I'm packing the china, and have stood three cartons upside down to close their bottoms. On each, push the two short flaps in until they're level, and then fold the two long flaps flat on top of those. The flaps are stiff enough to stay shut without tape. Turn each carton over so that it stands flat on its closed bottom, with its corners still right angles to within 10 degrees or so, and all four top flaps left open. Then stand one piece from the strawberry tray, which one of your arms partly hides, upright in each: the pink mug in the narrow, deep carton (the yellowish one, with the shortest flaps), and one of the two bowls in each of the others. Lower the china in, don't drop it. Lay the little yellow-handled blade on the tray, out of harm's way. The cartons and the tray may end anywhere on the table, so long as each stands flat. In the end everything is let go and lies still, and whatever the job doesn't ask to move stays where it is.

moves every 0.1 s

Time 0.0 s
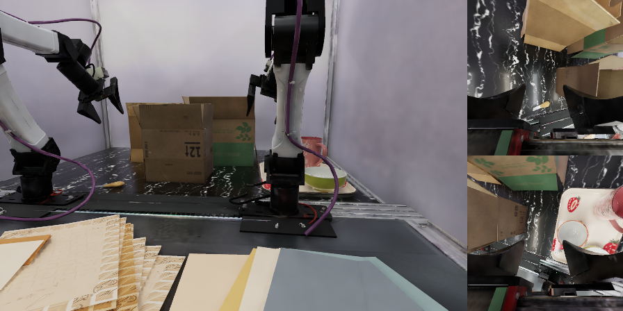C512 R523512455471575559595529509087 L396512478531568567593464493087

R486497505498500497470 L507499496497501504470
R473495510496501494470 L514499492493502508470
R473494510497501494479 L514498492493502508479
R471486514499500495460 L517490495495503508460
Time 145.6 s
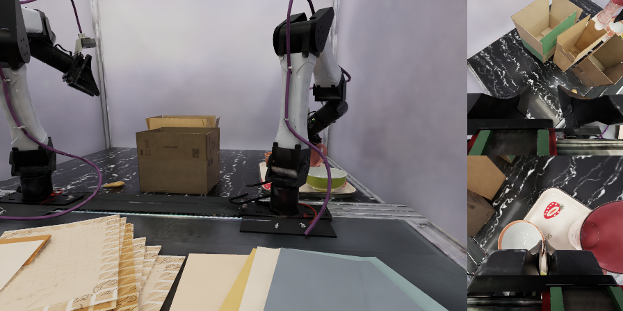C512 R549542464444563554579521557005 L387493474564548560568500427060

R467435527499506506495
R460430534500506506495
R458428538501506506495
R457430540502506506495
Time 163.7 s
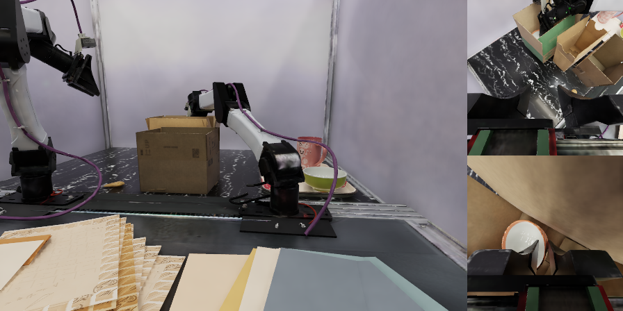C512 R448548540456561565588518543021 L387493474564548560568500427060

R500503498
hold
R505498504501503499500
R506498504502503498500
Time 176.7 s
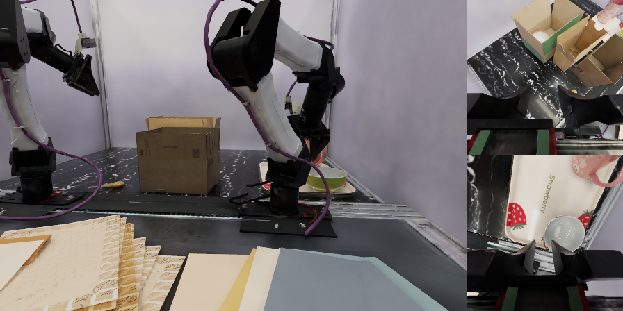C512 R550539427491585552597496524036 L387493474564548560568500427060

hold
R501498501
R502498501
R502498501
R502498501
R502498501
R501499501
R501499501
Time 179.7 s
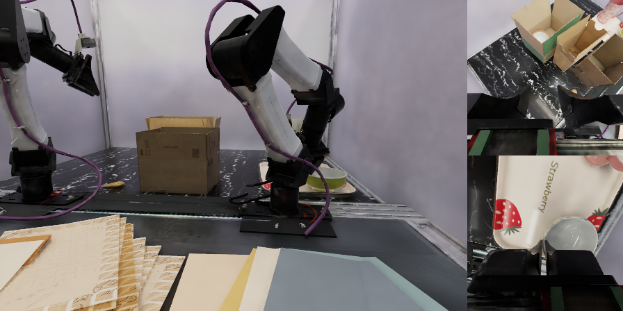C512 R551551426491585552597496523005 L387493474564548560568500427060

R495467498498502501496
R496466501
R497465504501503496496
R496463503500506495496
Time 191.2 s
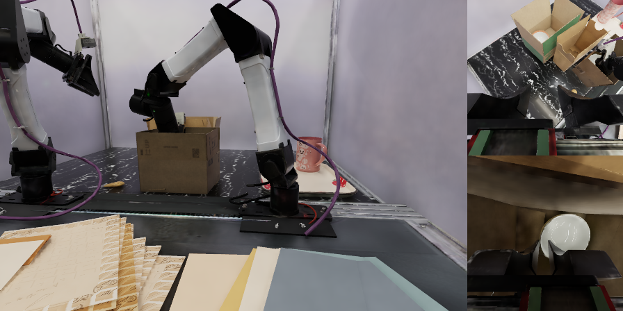C512 R458547442507586551600491500020 L387493474564548560568500427060

R502436495501501497500
R503429494502501498500
R502425494503501498500
R506427493503501498500
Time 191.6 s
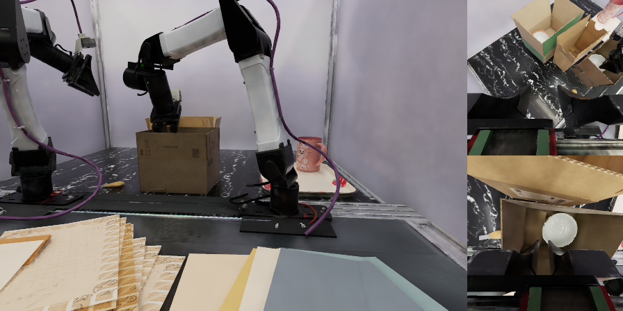C512 R455531442507586551600492501020 L387493474564548560568500427060

R509429494503501496500
R505434497503500497500
R500438499504499497500
R489461501503491497500
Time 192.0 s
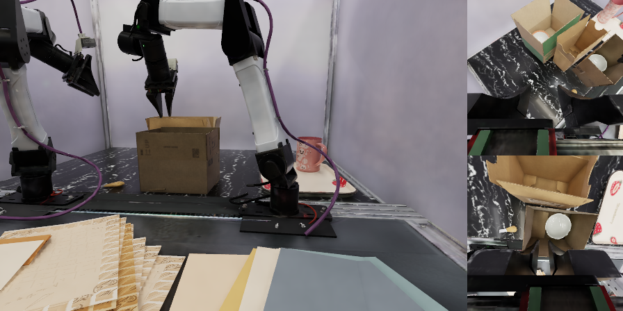C512 R451507442502584553600497502020 L387493474564548560568500427060

R481481501503484498500
R478498499502477495500
R471502499501474496500
R463502499501471499508
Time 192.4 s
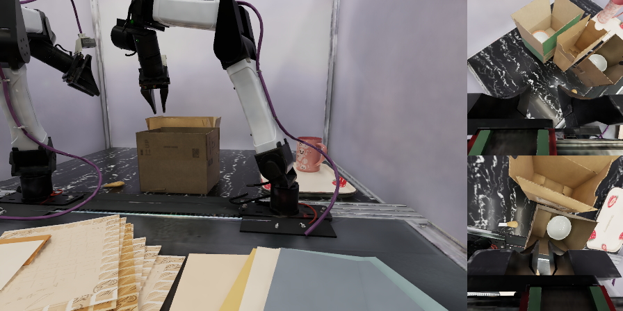C512 R447507441497585552598491520021 L387493474564548560568500427060

R459500500501470501508
R458498500501470502511
R457497501501470503505
R456499500501470504509
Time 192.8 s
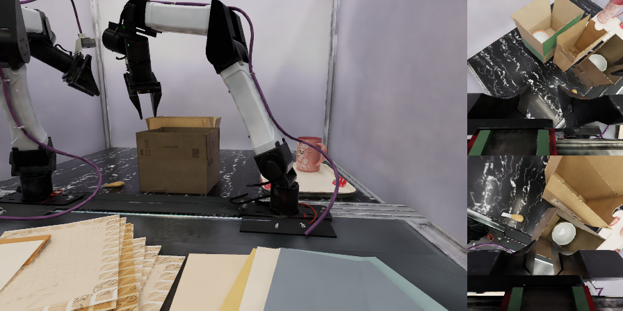C512 R437510441487587547589490545033 L387493474564548560568500427060

R456501500501469504505
R457503499501469504509
R456503499502469505505
R457506498501469505509
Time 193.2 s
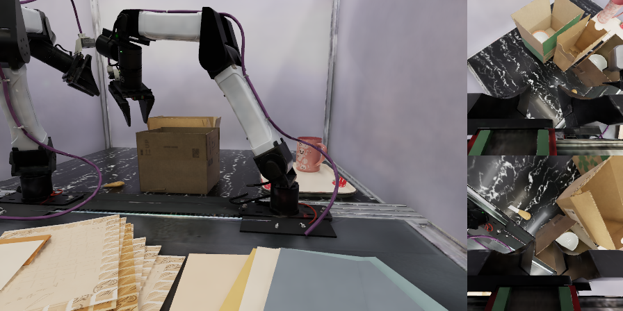C512 R429515441477590538574490567043 L387493474564548560568500427060

R458508498501469506506
R460510497501469506509
R462513497501469506505
R466517497500469505509
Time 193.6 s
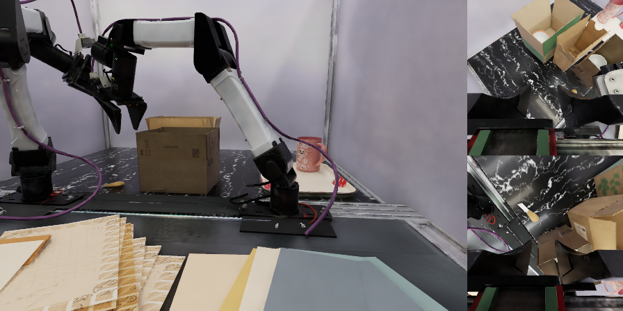C512 R421520440467590528553493584053 L387493474564548560568500427060

R470525496500469503506
R473530496499469502505
R475532497499470502500
R476530498499470503500
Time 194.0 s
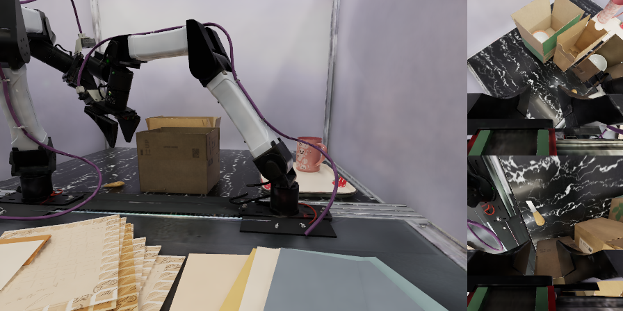C512 R416531438464592515528496596058 L387493474564548560568500427060

R477530498499470503500
R480528499499471504500
R483526500499474504500
R485521501499477505500
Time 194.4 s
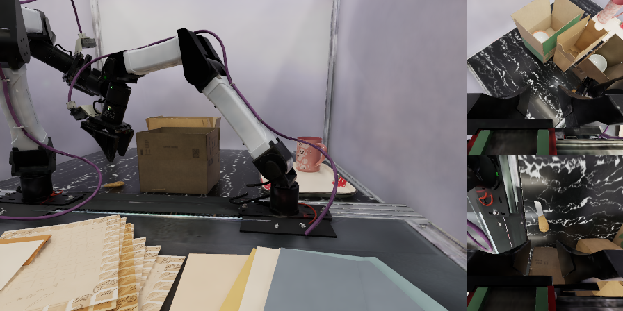C512 R413540436463593502504499600058 L387493474564548560568500427060

R488516501500482505500
R490512501500487504500
R492510501500490504500
R492509502500493503500
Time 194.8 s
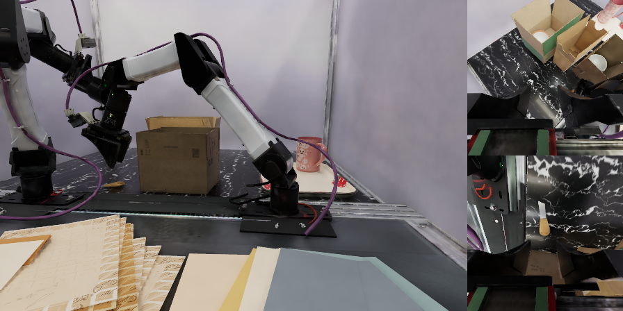C512 R412545436463593496492501600058 L387493474564548560568500427060

R493509502500494503500
R494510503499495503500
R495510503499495503500
R495507503499496503500
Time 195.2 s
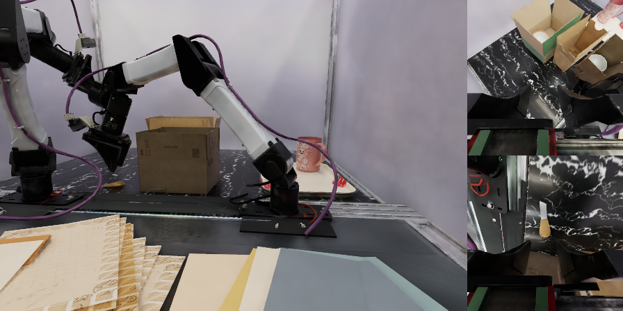C512 R412548436464593494488502599058 L387493474564548560568500427060

R494505503500496503500
R493502502500497503500
R493501502500498504500
R493500502500498504500
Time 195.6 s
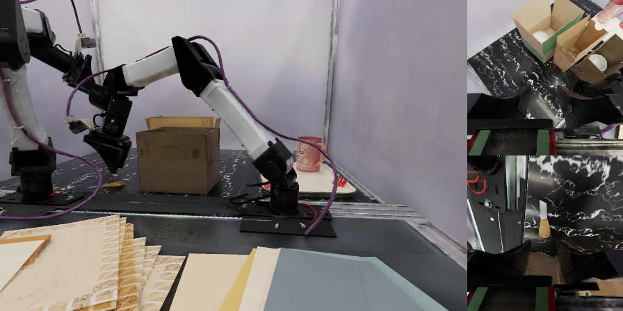C512 R412549436464593493487502599058 L387493474564548560568500427060

R493499502500498504500
R494498502500499503500
R496499501
R498499501
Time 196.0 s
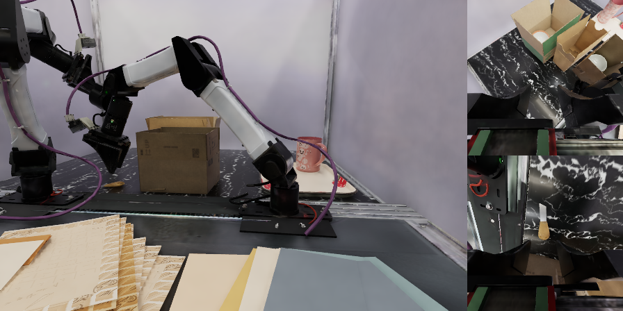C512 R411549436462592493486502599058 L387493474564548560568500427060

hold
hold
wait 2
R500509501501500501500
R499519502502500501500
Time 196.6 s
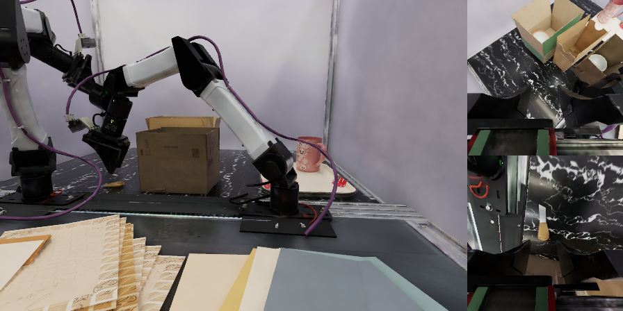C512 R410549436461592493486502599058 L387493474564548560568500427060

R501526501
R500524502
R498518503502500502495
R497515503502500502495
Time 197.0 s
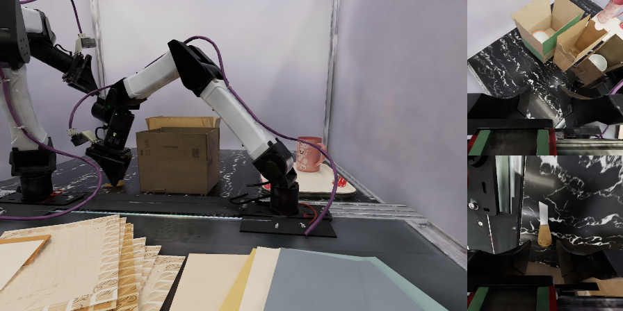C512 R412558436462592492485502599055 L387493474564548560568500427060

R499513502502500501495
R502515501501500499500
R503512500
R502507501
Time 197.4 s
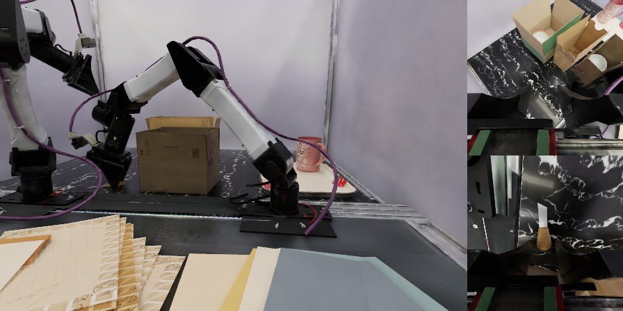C512 R411560436461592493485502599052 L387493474564548560568500427060

R503507500500500498460
R503507500500500498460
R504507499500501498460
R504507499500501498469
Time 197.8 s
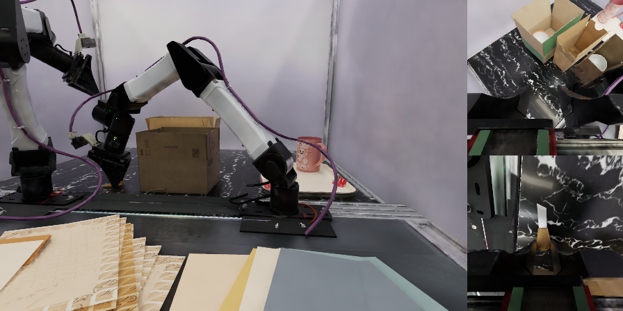C512 R411560436461592493485501599032 L387493474564548560568500427060

R504507499500500498469
R504507499500500498469
R509494496499501496490
R513481494498501493490
R514463496498502494490
R514446498498503495490
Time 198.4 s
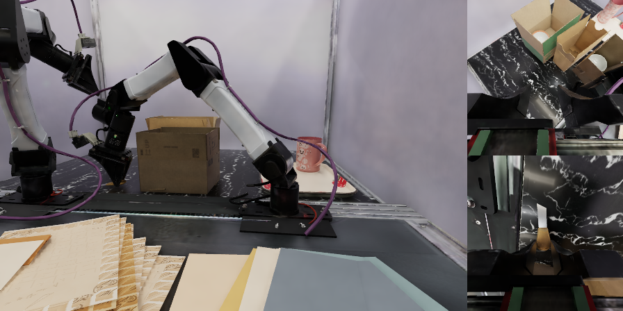C512 R413558435464593491485503599032 L387493474564548560568500427060

R512433503500504499490
R514426504501505501490
R521419504501506503490
R519430502501505503490
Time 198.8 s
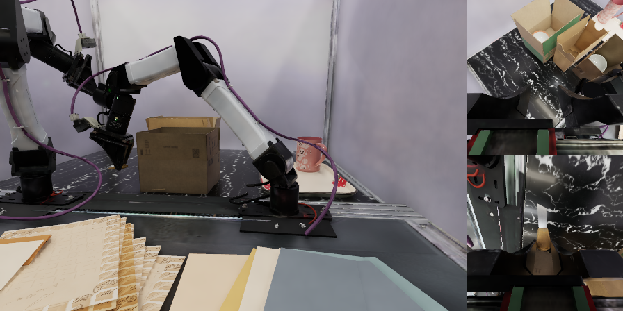C512 R415545437466594491487504599032 L387493474564548560568500427060

R521420501502505506490
R527416501503505508490
R524430499502505506490
R530426499502505508490
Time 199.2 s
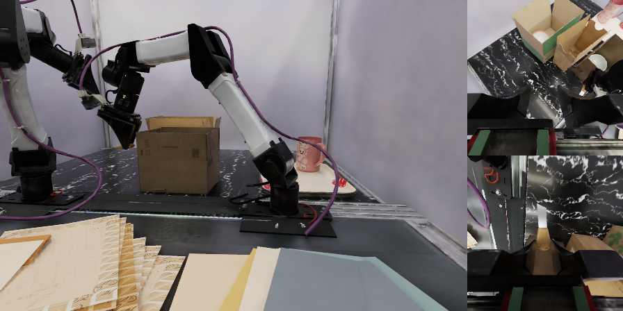C512 R421530439462592494491502600032 L387493474564548560568500427060

R536430498502504508490
R545433497501504508490
R552441496501503507490
R555454493500502505490
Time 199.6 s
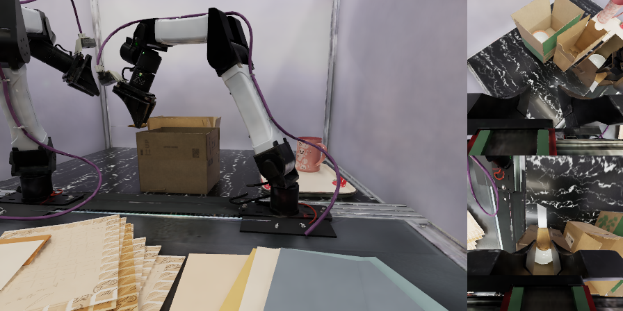C512 R432515441456590498496500600032 L387493474564548560568500427060

R554466491
R538478491
R537482491500499501490
R540484490
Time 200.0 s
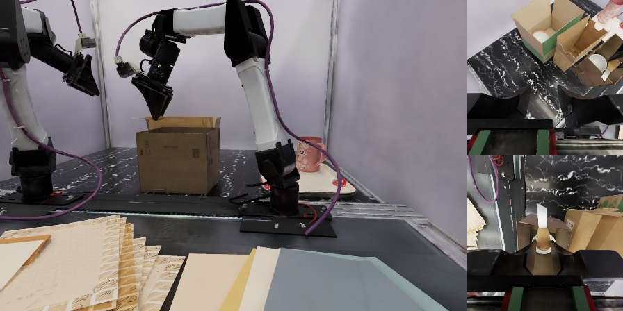C512 R444512441457590498498501600032 L387493474564548560568500427060

R548484489499500502490
R540480492501500503490
R539479492501500504490
R540484489501499503490
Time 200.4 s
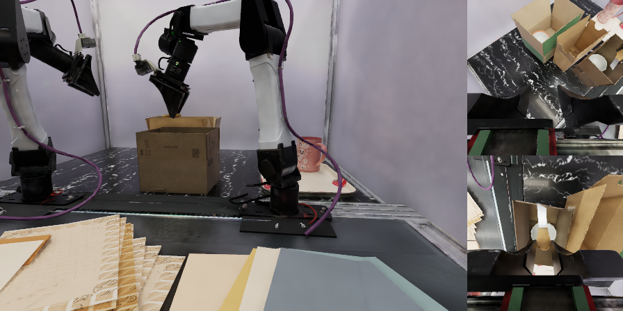C512 R456510441456590499500501600032 L387493474564548560568500427060

R547490487
R540489489
R540488489500499503490
R540490487500498503490
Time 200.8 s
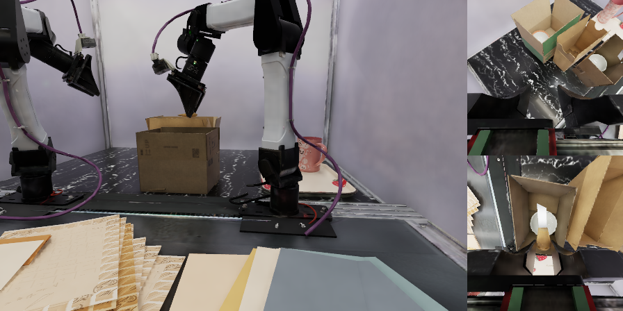C512 R468509441455589500502501600032 L387493474564548560568500427060

R547494485
R538493487
R537493486500498502490
R538497485500498502490
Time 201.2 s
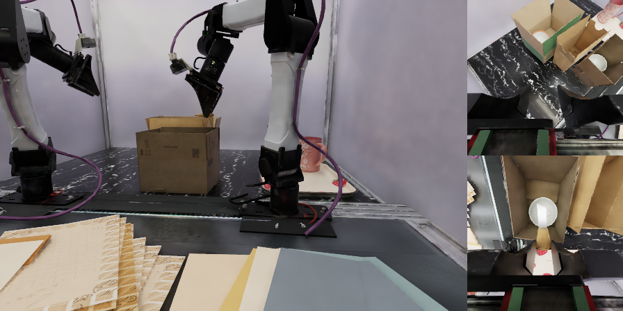C512 R479509441455589501504501600032 L387493474564548560568500427060

R545500484
R536497486
R534499486501498501490
R533503486501498501490
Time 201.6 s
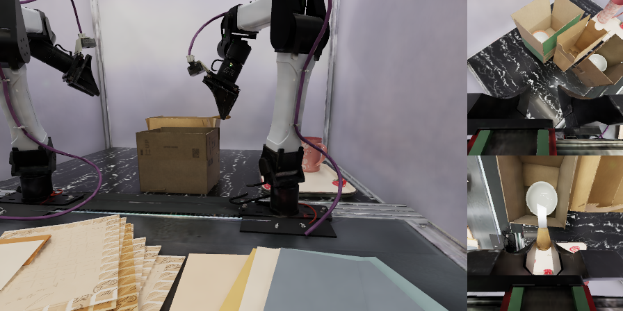C512 R493511440455589503506500600032 L387493474564548560568500427060

R541508486
R533503488
R529506488501498501490
R528510488501498501490
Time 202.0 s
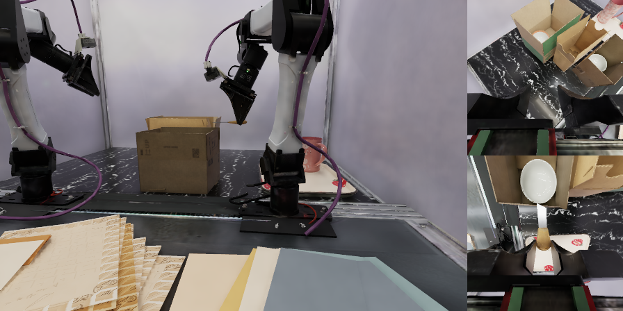C512 R504515440456590504509500600032 L387493474564548560568500427060

R534516488501499501490
R528509491
R524511492502498500490
R523514493502498500490
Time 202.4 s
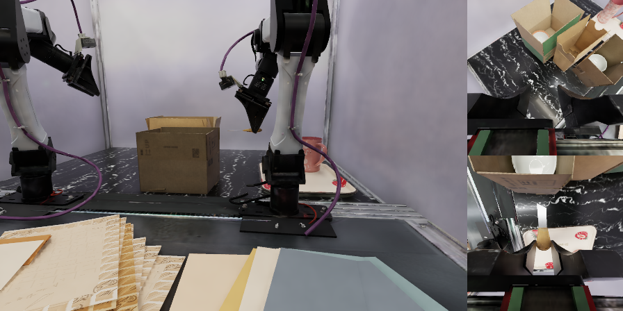C512 R515521439457590506512500599032 L387493474564548560568500427060

R529521492502500500490
R525516495503500500490
R524516498504499499490
R524517499505499498490
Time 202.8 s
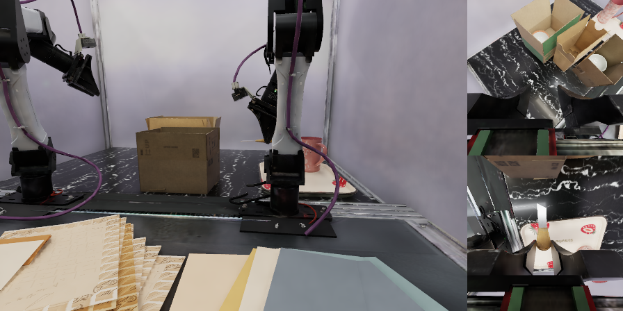C512 R523528438458590506516500599032 L387493474564548560568500427060

R529523498504500498490
R525518498503500498490
R526519499503499497490
R527522499502499496490
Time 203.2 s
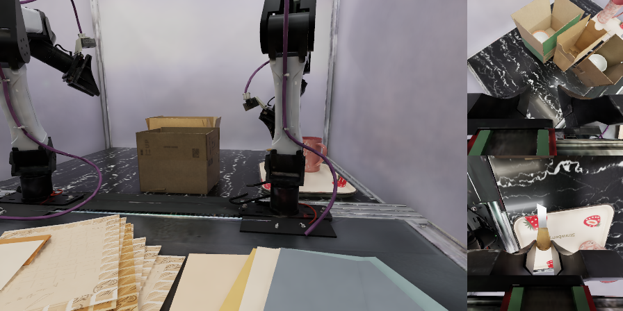C512 R533536438459591511519497598032 L387493474564548560568500427060

R531529496500501496490
R526523496500501497490
R526523497500501497490
R525524496500501497490
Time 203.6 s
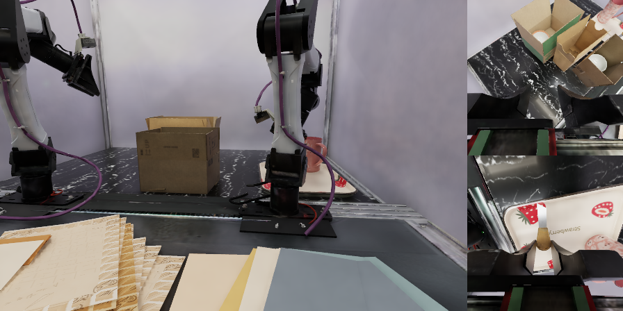C512 R541544437461591512523497597032 L387493474564548560568500427060

R526526494499502498490
R522526493498502498490
R515522495499501498490
R510518496499501499490
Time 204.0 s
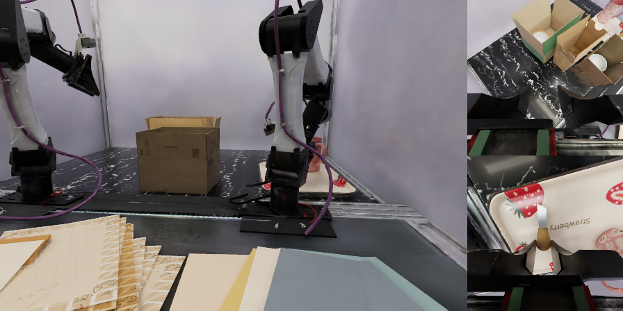C512 R548552436462592512527498596032 L387493474564548560568500427060

R506511496
R503509496
R499508495498500500490
R497509494497500501490
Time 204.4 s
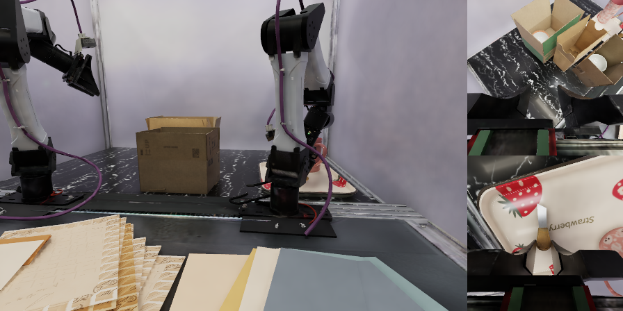C512 R549556436463592513528497596032 L387493474564548560568500427060

R497508494497500501490
R496507493496500501490
R495507491496500501490
R495507490496500502490
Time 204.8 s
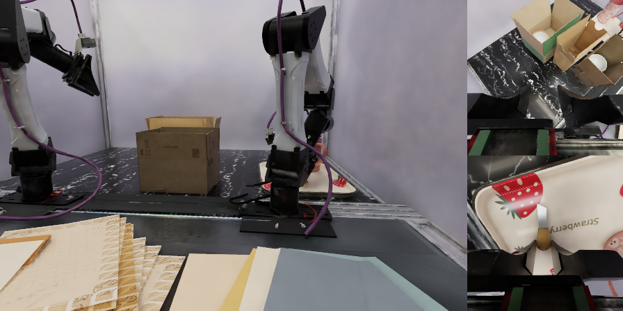C512 R549559436462592512528499596032 L387493474564548560568500427060

R495505490496500502490
R496502492496500501490
R496501493496500501490
R496501492496500501521
R497501492496500501521
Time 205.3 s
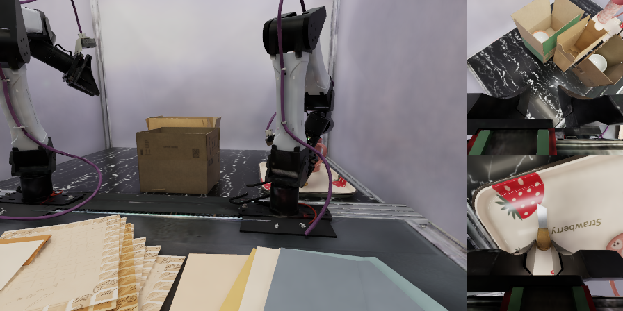C512 R549560435462592512528499596032 L387493474564548560568500427060

R497501492496500501519
R495502487494500501500
R494502486494500502500
R495502486494500502500
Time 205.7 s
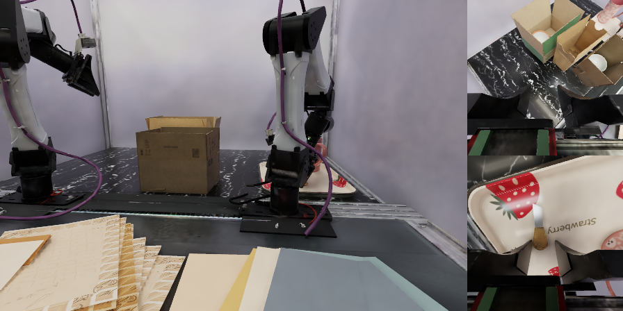C512 R550560437463592515528496596051 L387493474564548560568500427060

R495502487494500502500
R495502488495500502500
R495501491496500502500
R496501494
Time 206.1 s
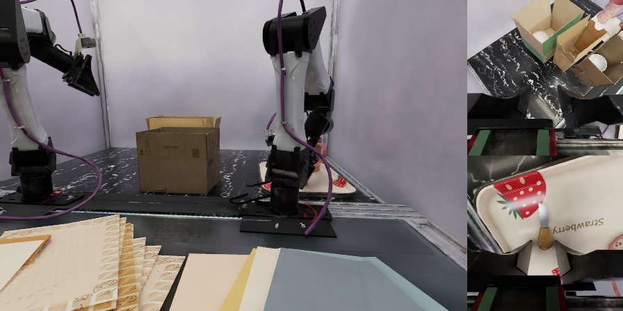C512 R549560434462592510528500596051 L387493474564548560568500427060

R497501497
R498500499
R498500499
R498500499
R498500499
R498500499
R498500499
R498500499
R498500499
R498500499
R498500499
R493479492496500503500
R488458485493500505500
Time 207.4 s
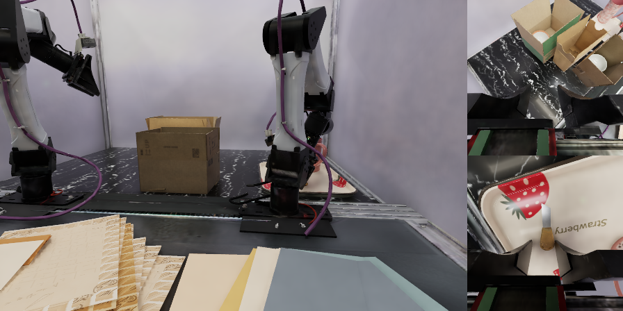C512 R547559432460591506528505596051 L387493474564548560568500427060

R491440491495502504500
R504425509504504498500
R514435528511512495500
R517452536512519495500
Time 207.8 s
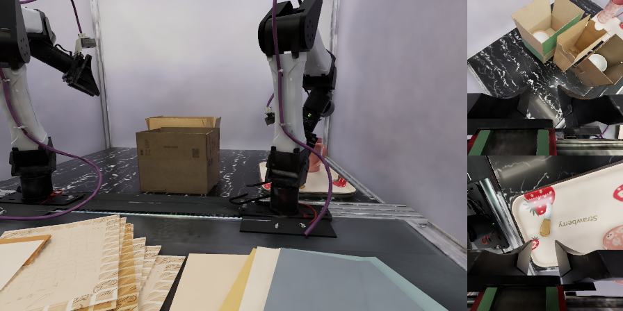C512 R547544431458591505531509595051 L387493474564548560568500427060

R517465539511525497500
R518468543512528497500
R521466548514530497500
R523465552515531497500
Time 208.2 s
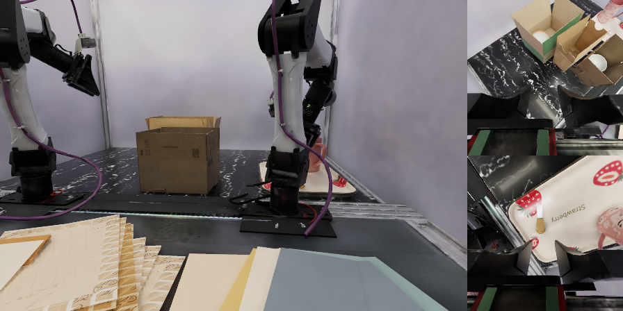C512 R548539435460591512549510587051 L387493474564548560568500427060

R525464555516531497494
R526463557517531496494
R526462557518530496493
R527460557519530496500
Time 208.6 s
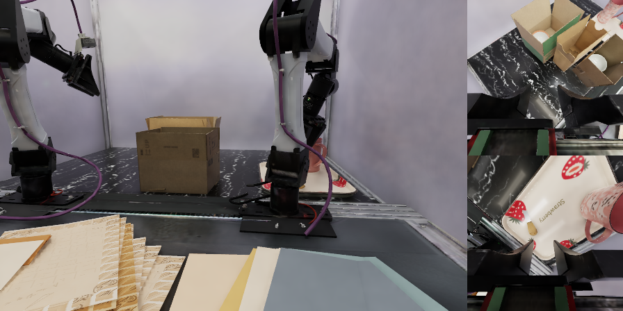C512 R553533443468591526574507567044 L387493474564548560568500427060

R528459558519530495500
R529459559519530495500
R531460560519530494495
R533460560520530494495
